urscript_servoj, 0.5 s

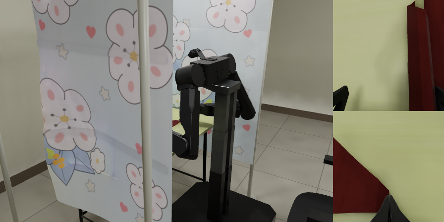R joints 20 24 24 -117 -12 -29 33, 305 -202 30, 83 4 -56, 4 -100 0, 0. L joints -19 -30 0 115 14 13 -56, 315 361 39, 63 20 -75, 4 -97 -22, 99. Camera -757 1456 795, 55 -76 -34, -81 -59 0
servoj([0.3512, 0.4137, 0.4239, -2.0505, -0.2167, -0.5025, 0.5737]) # right
rq_move(255) # right
servoj([-0.3390, -0.5184, 0.0064, 2.0078, 0.2450, 0.2354, -0.9787]) # left
rq_move(2) # left

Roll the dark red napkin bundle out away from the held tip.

servoj([0.3596, 0.4151, 0.4225, -2.0317, -0.2197, -0.5068, 0.5816]) # right
servoj([-0.3408, -0.5203, 0.0079, 2.0154, 0.2450, 0.2363, -0.9782]) # left
